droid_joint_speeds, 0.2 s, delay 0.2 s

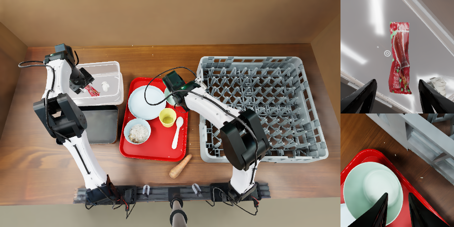R joints 32 115 83 -42 23 81, 399 -72 87, 41 -18 -89, -75 -63 -22, 29. L joints 19 141 125 -67 0 -27, 484 404 67, 12 4 -99, 71 -70 6, 57. Camera 34 8 862, 35 -1 -94, -3 -100 0

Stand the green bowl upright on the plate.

[0.00, 0.06, -0.06, 0.13, 0.00, 0.00, 0.69, -0.03, -0.39, -0.14, -0.23, 0.18, 0.42, 0.40]
